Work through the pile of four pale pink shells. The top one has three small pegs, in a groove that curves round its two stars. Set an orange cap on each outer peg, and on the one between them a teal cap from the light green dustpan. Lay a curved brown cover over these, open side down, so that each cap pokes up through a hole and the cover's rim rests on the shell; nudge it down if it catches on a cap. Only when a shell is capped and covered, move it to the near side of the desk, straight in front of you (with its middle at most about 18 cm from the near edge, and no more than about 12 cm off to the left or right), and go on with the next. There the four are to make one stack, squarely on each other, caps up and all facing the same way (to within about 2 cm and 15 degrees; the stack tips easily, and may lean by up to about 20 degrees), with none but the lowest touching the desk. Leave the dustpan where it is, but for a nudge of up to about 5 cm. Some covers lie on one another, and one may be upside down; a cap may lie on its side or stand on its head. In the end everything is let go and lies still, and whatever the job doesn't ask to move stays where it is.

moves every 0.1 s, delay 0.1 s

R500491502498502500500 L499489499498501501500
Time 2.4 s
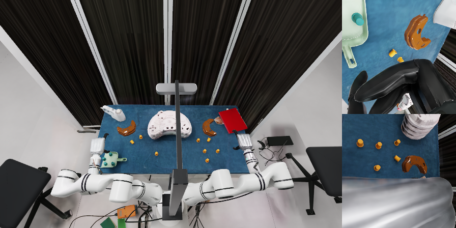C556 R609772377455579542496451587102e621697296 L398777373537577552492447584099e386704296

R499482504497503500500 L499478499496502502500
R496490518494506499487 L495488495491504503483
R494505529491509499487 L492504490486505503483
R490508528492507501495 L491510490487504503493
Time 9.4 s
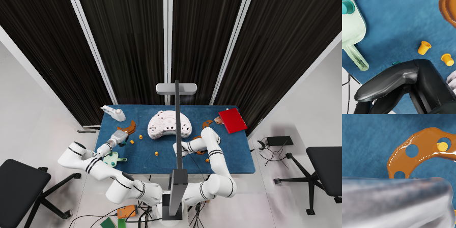C556 R553810372478597504574514565037e556715351 L423796383523597491545498589017e396690322

R478503485 L523491512
R480503488500502500490 L523492512500503499490
R477503488500504500490 L527491514
R472505484500504500490 L534488518501503500490
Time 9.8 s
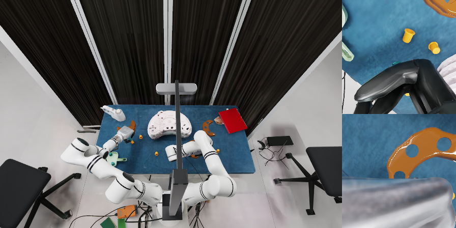C556 R543811366478597505577514562037e547720349 L432793389522597490548498588017e399688326

R483503490 L524493510
R489503492 L523494510500503499490
R489503494500502500490e483498495 L526494514
R485505491e479498493 L534491519501504500490
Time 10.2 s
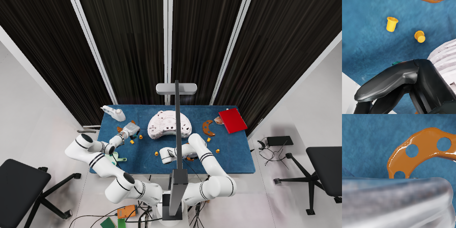C556 R535813361478597506579514559037e539723346 L443789395522597490550497586017e403687331

R490503496500501500490 L524494511500503499490
R496504497 L522496511500502500490
R497504498 L526496515500502500490
R496506498500501500490 L535493518501504499490
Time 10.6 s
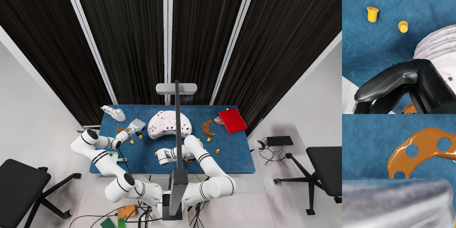C556 R533815360478597506580514558037e535723345 L452788400522597490553497585017e408686335

R497504499 L522496511
R498504499e492497498 L522496511501502500490
R498505499e492496497 L526495515500502500490
R499505501 L534493518500504500490
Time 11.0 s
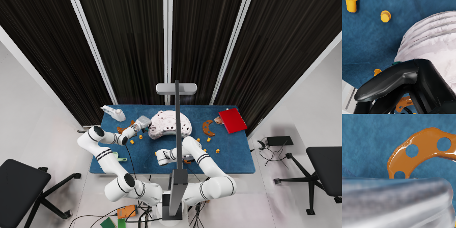C556 R532817359478597506581514557037e532723344 L464786406522597490556496583017e415686341

R499503501 L522496511
R499503500 L522496511501502500490
R500504500 L526496515500502500490
R500505500 L534493518501504500490
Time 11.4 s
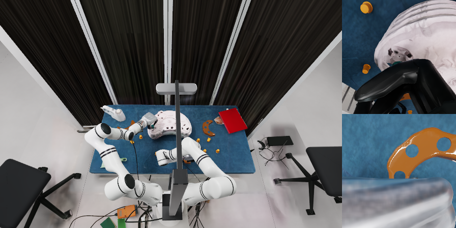C556 R531818359478597506581514557037e531723343 L474784412521597490559496581017e422686345

R500504500e494498498 L522495511
Re493495498 L522496511
L527496515500502500490
L534493517501504500490
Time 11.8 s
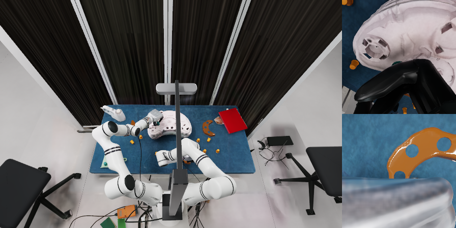C556 R532820359479598506580514558037e530723342 L484782418521597490561495579017e429687348

L522496511
R500500500500501500525 L522496511500502500490
R500500500500501500525 L527496514500502500490
R500500500500500500514 L535492518501503499490
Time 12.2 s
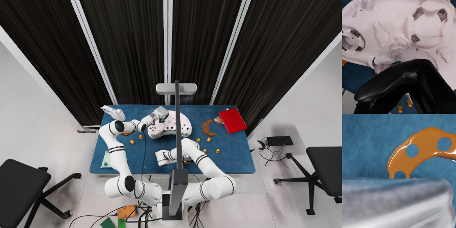C556 R532820359479598506581514557048e529722342 L494780423520597490564495577017e435689351

R499500500500500500505e494495499 L521496510
Re493494499 L512507505500502500490
R500499502 L509517504
R502488502502500500500 L507512502
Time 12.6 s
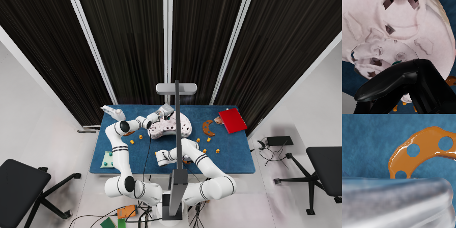C556 R531820359479598506581514557049e529720343 L500782427520598490566494575017e440693352

R504478501502499500500 L503504500
R518480504501500497495
R530487507501503495495
R536490508501505494500
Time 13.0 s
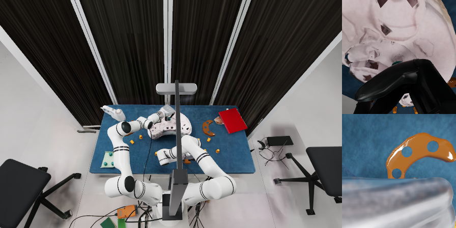C556 R537813361481598509582510557049e532717345 L501783427520597490566495575017e440695353

R522494504500503496500
R522497505500503496493
R530498507500503495493
R537497510501504494500
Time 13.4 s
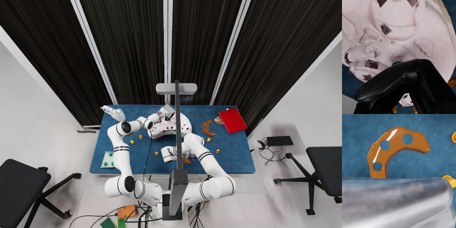C556 R548811364488599511585505553044e537716348 L501783427520597490566495575017e440695353

R524498506501503496500
R518498514504496500500
R519497525507490502500
R516497519505492501500
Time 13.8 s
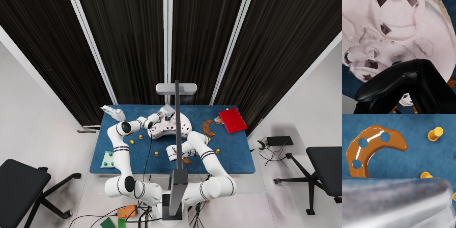C556 R557810371489598517582500557044e542714349 L501783427520597490566494575017e440695353

R507498516505491503500
R502499521507486505500
R503498524507484505500
R504499523507484505500
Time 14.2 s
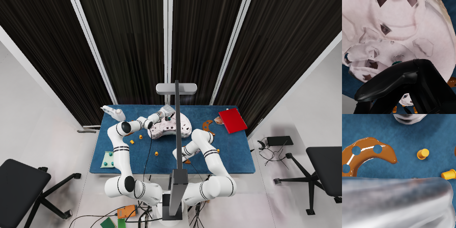C556 R558809380478595524571498571044e548711351 L501783427520597490566494575017e440695353

R504498523508484505500
R505499522507484505500
R506499523507484505500e523502502
R507499522507485504500e523504501
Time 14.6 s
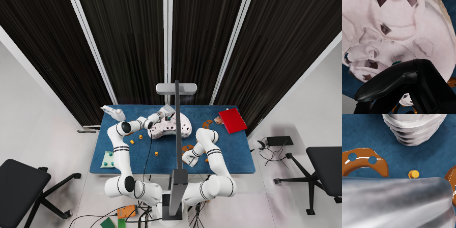C556 R557808391462588529552494585044e554710352 L501783427520597490566494575017e441695353

R507500512504492501500
R506501510503493501500
R504500513504492502500
R508500513504492501500
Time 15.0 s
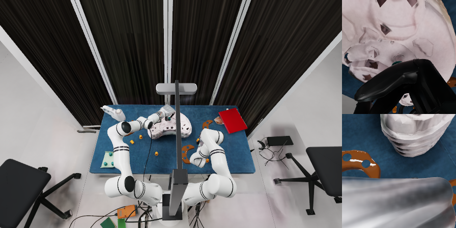C556 R557808397454584530540490591044e560712352 L501783427520597490566494575017e441695353

R507500510503494501500
R507504506501497500500
R506506504500498499500
R505508502500498499500
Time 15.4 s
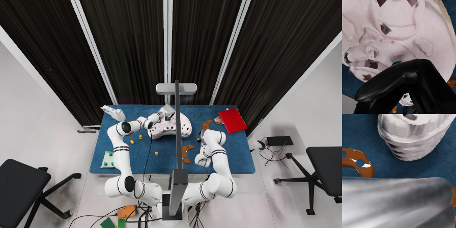C556 R557808400450581530535487593044e563714352 L501783427520597490566494575017e441695353

R505509502501498499500
R505509502
R505506501500499499500
R505503500
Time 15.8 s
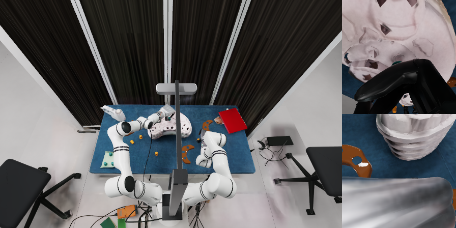C556 R557811401448580530532485594044e564717351 L501783427520597490566494575017e441695353

R505503499
R504502500
R505501500
R505501500
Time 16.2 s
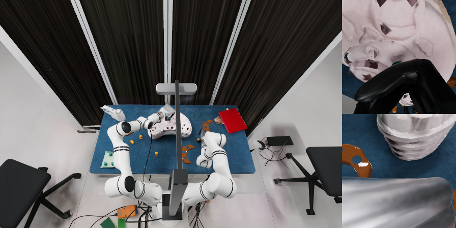C556 R558811401448580529531486594044e564717351 L501783427520597490566494575017e441695353

R503500500
hold
hold
hold
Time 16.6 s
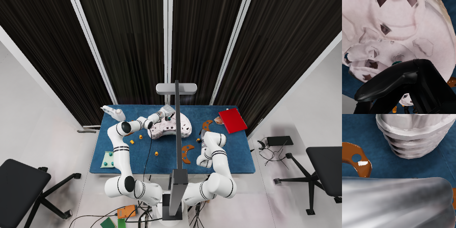C556 R558811401449581529531486594044e564718351 L501783427520597490566494575017e441695353

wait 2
R500506499 L500504500
R500512499 L501507499
R500515498499500500496 L500508499
R499514498 L499508499
R499511499 L498505500
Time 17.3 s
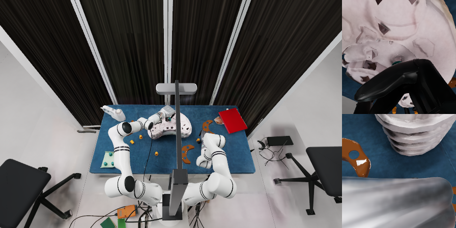C556 R559816401449581529532486594040e564720350 L502786427521597490566494575017e441697353

R499510498 L498503500
R500506499500500500492 L498502501500500501519
R499504499500500500492 L499501500500500500519
R499502500500500500476 L499501499500500500512
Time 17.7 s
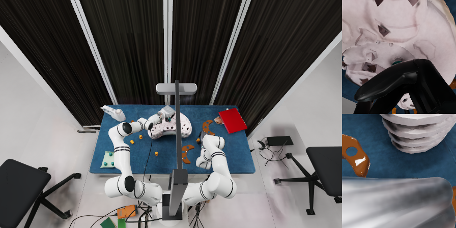C556 R559818401449581529532486594031e563723349 L502786427520597490566494575022e441697353

R499501499500500500479 L499501499500500500505
R500501499500500500495 L498489498
R500501499500500500495 L497478497500501500500
R500493499500499500495 L492481486501502499505
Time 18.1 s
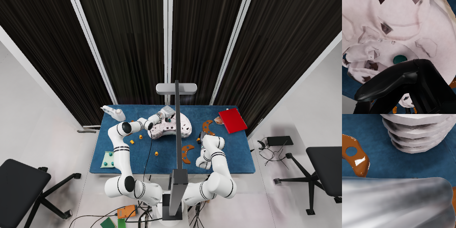C556 R559818401449581529532486594017e563723349 L501784426520597489566494575023e440695353

R500485500500498500490 L488492472501502499505
R500479502501497500490 L484500465500502499505
R499471503501496500490 L484502466500502499506
R498466502501495500490 L484504467500502499505
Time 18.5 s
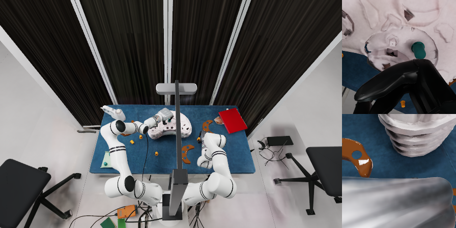C556 R558811400448581527528487595017e564716351 L496780414522597490569492572026e434688350

R498461504502495499490 L484505465
R499474502501496499490 L489503477500501499500
R492477506501494500490e507478501 L490505478500501498505
R484475507500491500490e506473500 L487507473500501498505
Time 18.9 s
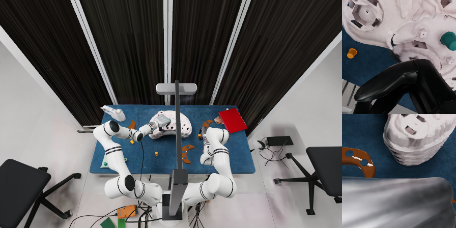C556 R557800401447581524521486597017e566705352 L491782403523597490570490571026e427686348

R480469511501489500490 L485510466500501499505
R487479507501493500490 L489506478
R485485508501492500490 L490507478500501499505
R477487509500489500490 L488509473501502498505
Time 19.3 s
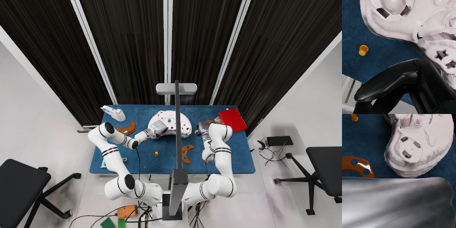C556 R551792404445581519510484598017e566697352 L487785394524597490571490569028e422688346

R471483514502487499490 L485514466
R482488510502492499490 L490509478
R481490510501492500490 L492512479499501499505
R476490512500489500490 L490516476500502498505
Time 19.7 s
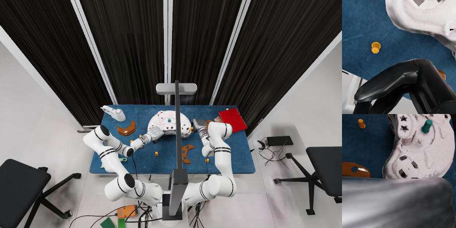C556 R541787408443581511496483599017e564692352 L483788384525596490572488568029e416692343

R470486516502487499490 L487522469499501498500
R483491510501492499490 L491514481
R481493510501492500490e501496499 L496520488499501499500
R475493512501489500490 L497529491
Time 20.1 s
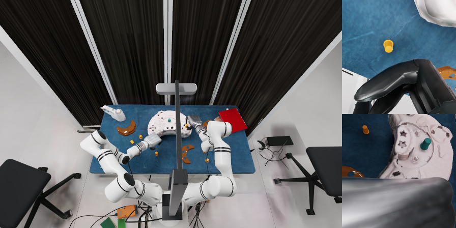C556 R531783413442582503481483597017e563688351 L479796375527596490574486566030e411701341

R469491515502487500490 L494537488500501500500
R483494510501492499490 L497523493
R483496508501493499490 L499514497
R480497509500491500490 L501511500
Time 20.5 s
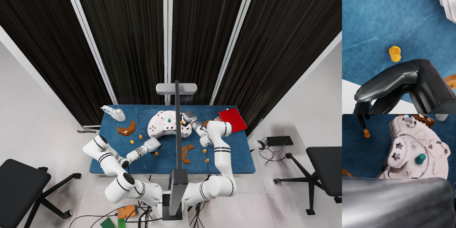C556 R522781417443582496468482593017e562688351 L478806372527596490575486565030e410711340

R478495510501491500490 L500513499
R484498507501493499490 L500511499
R486499505500494499490 L500508499
R491498503500496499490 L500505500
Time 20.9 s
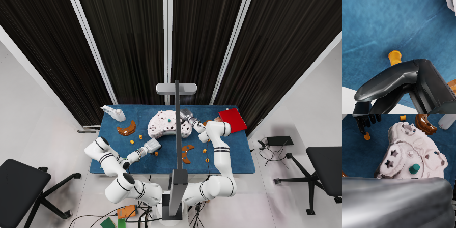C556 R515780421443582491458481589017e562689351 L478810372526596490575486565030e411714340

R494502502501497500490 L500502500
R495506501
R496507501500498500490
R496506502
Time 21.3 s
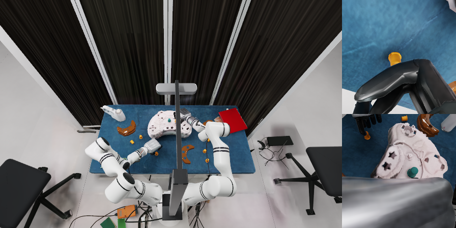C556 R513781421444582489455481587017e561691352 L478811373527596490575486565030e411715340

R497506502500498500490
R497508500500497500490
R498505501
R499502500
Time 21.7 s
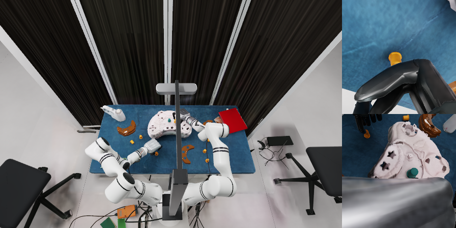C556 R512784422444582488452480586017e561694352 L478811372527596490574486565030e411715340

hold
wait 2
R500503500 L500506499
R499507500 L500511498
R499507500 L500514498
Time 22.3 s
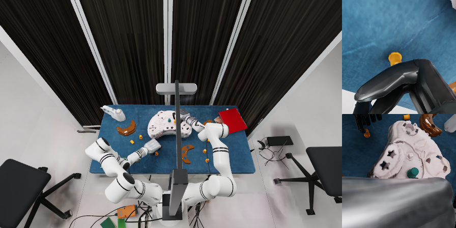C556 R512785422445582488452480586017e561695352 L478813372527596490574486565030e411717339

R499505500 L500512499
R500502501500500500504 L500510500
R500502500 L499509500
R500501500500500500520 L499506500500500499495
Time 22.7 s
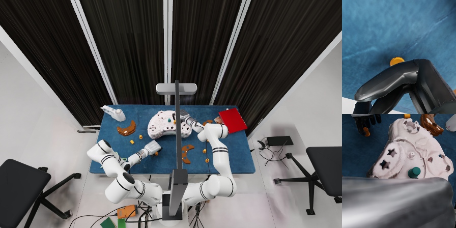C556 R512786422445582488452481586017e561697352 L478817371527596490574486565030e412721339

R500500500500500500520 L500503500500500499495
R500499500500500500508 L499501502501500500476
L500500501500500501477
R502489499499499499500
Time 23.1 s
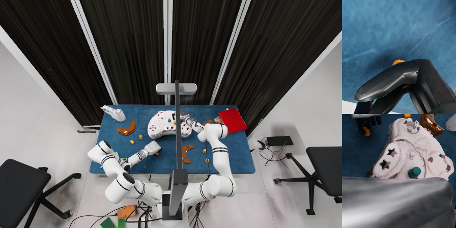C556 R512786422445582488452481586024e561695352 L478818371528596490574486565016e412722339

R503479497499498498500
R514483490497497492508 L499490501
R524494480493497486508 L499480501501501500490
R519500485494498489506 L500483502
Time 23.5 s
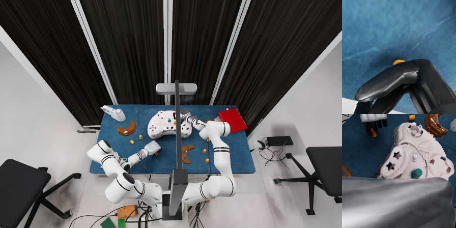C556 R515781418451586482448488585027e561688351 L477816371527596489575486565016e412719339

R515499488496499491509 L501478502
R518502484495498490508 L501469502
R521502483494498489505 L502463503501501500490
R521502483494499488508 L502466509501502500490
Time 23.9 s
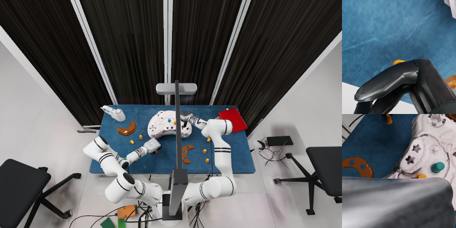C556 R524782411467590473445504584033e560678348 L478804372527596490575485564016e410709340

R521502482494499488508 L504467516
R520502482494498489506 L505468520502502501490
R519504480495495491510 L507474524502503500490
R516506476495493492510 L508479529
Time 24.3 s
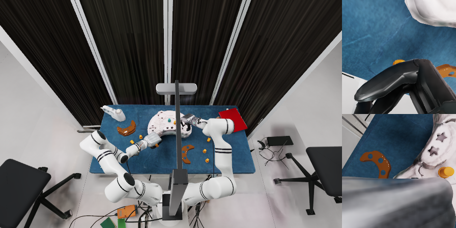C556 R531783404482592465444520580042e561673345 L480792379528595489577484562016e412697341

R515507474495493493506 L507481533502502501490
R507507477497491499508e518500498 L508483534502503501490
R500507481498489504508e522506501 L508486535502503501490
R497507482499489506506 L508487536503502501490
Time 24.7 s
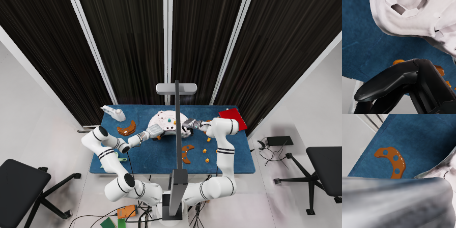C556 R535786395490591459436526573048e565672345 L483786390528595489578484560016e416691343

R495506484500489506507 L509488535503502501490
R494507483500489507507 L510490535502502501490
R494508483500489507505 L510491536502503501490
R494508483500489507507 L509493537502503501490
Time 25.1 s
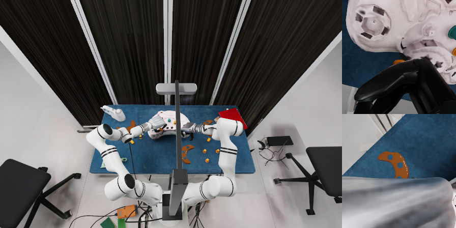C556 R532789387488589457422518560053e571677346 L487781406528596490580482557016e422691346

R494508483500489507507 L508495537502502501490
R495508483499489507505 L508496535502502502490
R494515480499487508508 L506505525503502502490
R493521477500484509507 L504515515503502501490
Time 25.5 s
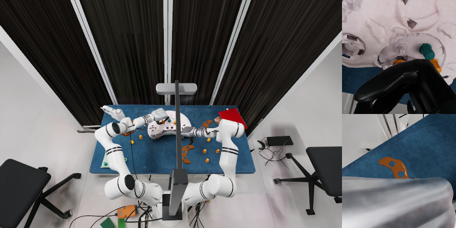C556 R530793381486588454411510545059e575685348 L490780419526596493582482554016e429694350

R495528482499488506506 L502514504
R498529491499493502505 L501505501
R499526495499495501500
R499521495499496501500
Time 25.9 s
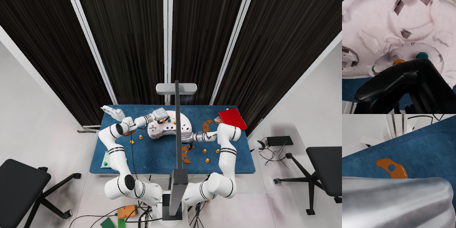C556 R528803376488587452406505533062e576698350 L490784420526596492582482554016e431698351

R499517496499497501500
R499513497
R500511499500498500500
R500509499
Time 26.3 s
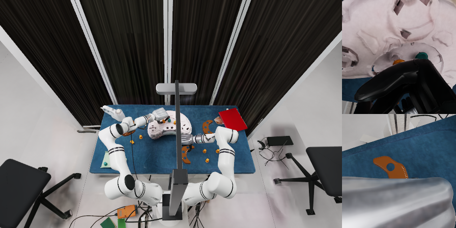C556 R528809375488586451405504530062e576705350 L491783420526596492582482554016e431698351

R500508499
R500508499
R500508499499499499500
R500507498
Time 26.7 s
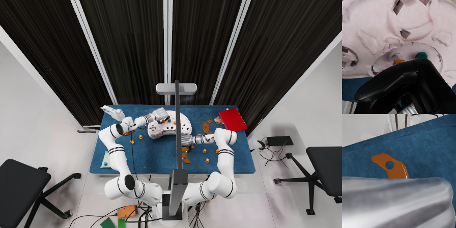C556 R528812375489586451405505530062e575708350 L491783420526596492582482554016e431698351

R500504499
hold
hold
hold
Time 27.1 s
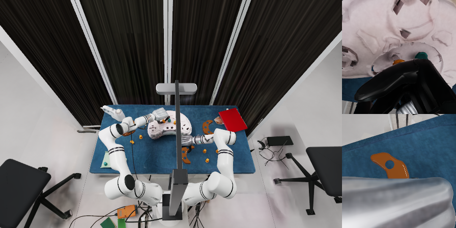C556 R528813375490586450404505529062e575710350 L491783420526596492582482554016e432697351

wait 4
R501505500500500501500 L500501500498500502490
R502510500 L500502500497500504490
R502513498500500501500 L499502501496500507490
R501512499 L498503500493499509490
R500510499 L498503501495499508490
